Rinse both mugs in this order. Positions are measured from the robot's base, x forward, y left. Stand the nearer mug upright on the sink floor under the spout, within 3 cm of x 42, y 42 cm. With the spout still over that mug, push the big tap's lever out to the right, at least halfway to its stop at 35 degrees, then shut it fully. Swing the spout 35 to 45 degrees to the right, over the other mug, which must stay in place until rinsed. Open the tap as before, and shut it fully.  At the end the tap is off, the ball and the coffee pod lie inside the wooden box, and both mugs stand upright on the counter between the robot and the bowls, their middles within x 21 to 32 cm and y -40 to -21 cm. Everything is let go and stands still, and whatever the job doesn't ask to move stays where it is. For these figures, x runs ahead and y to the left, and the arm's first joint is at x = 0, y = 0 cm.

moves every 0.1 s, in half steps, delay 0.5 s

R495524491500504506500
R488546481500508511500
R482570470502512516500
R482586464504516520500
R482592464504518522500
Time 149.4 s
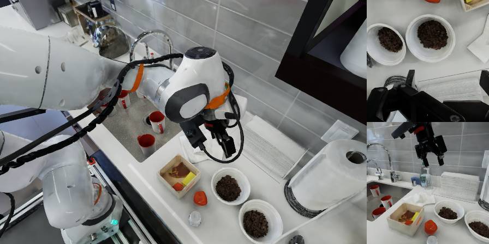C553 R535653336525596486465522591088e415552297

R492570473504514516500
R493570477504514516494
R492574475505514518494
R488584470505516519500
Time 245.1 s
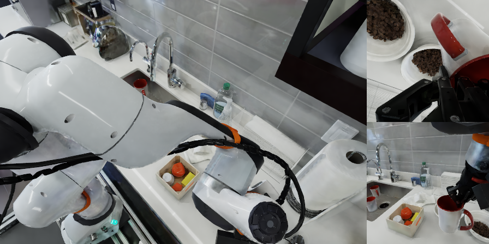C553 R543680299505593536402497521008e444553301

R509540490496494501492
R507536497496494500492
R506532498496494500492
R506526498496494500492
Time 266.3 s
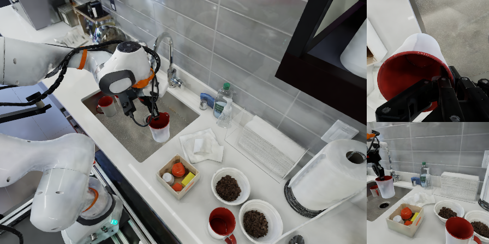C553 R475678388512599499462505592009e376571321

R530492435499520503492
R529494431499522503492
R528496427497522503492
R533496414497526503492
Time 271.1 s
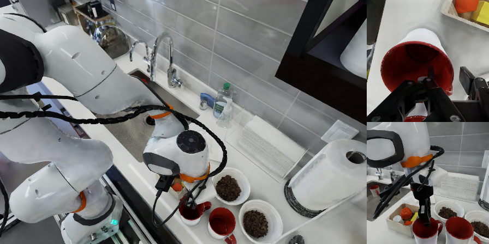C553 R515697309507599491541506591046e424556331

hold
hold
hold
hold
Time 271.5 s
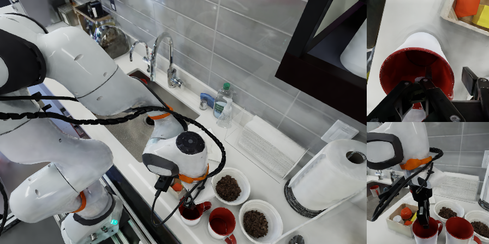C553 R514699309506599491542505591046e425556331

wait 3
R502478499
R502458499
R500426500
R498402505
R499382509
R500374511
R495404510
R494438511
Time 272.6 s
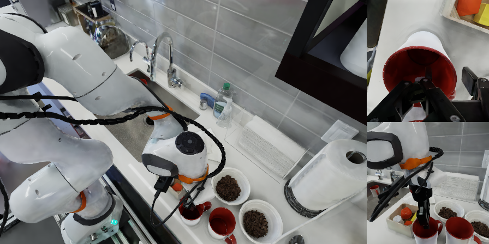C553 R514696308506599490543506590046e421557332

R491468510503494501500
R492486512504494505500
R492492512506496504500
R492494512506496504500
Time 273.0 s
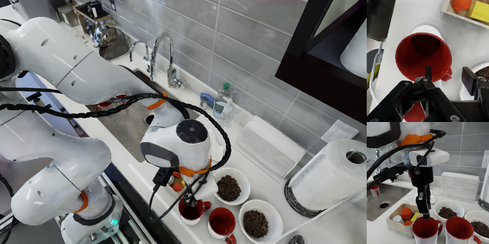C553 R515684308507599490544506590046e410560337

R495492510506496504500
R500492511
R501494508
R502496506
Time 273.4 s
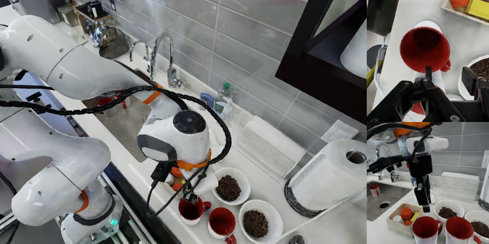C553 R515679308508599488543507590046e404563340

hold
hold
hold
hold
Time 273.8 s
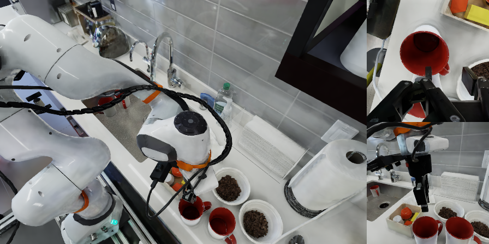C553 R514678309506599491541506591046e403563340

hold
hold
hold
hold
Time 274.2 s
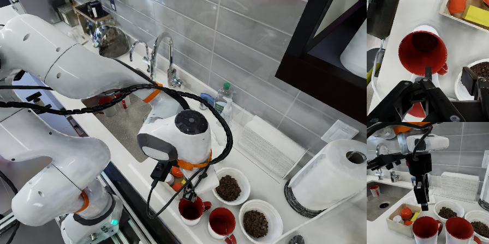C553 R514677309506599491541506591046e403563340

hold
hold
hold
hold
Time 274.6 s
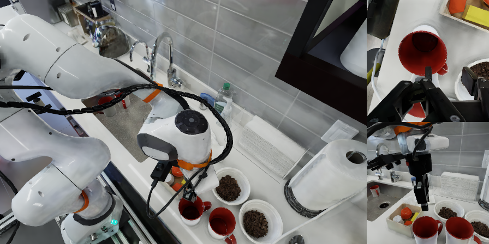C553 R514677309506599491541506591046e403563340

hold
hold
hold
hold
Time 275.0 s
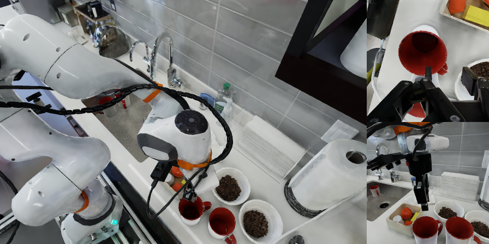C553 R514677309506599491541506591046e403563340

done
